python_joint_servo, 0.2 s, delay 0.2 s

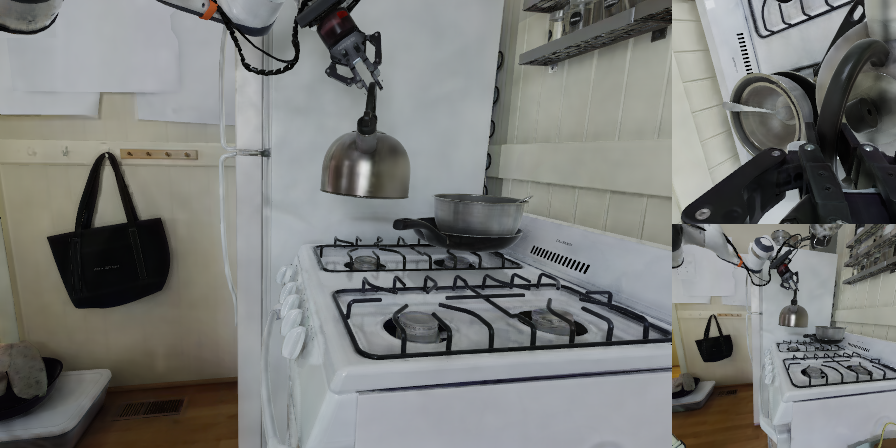R joints -15 18 -9 -67 -25 107 -38, 642 -363 395, 18 -55 -81, -26 77 -58, 19. Camera -108 -661 251, 88 44 -17, 45 -89 4
arm.servo_j([-0.254, 0.315, -0.152, -1.172, -0.434, 1.873, -0.671])
arm.gripper.move(0.019)

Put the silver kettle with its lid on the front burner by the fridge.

arm.servo_j([-0.164, 0.478, -0.175, -1.076, -0.532, 1.822, -0.402])
arm.gripper.move(0.000)
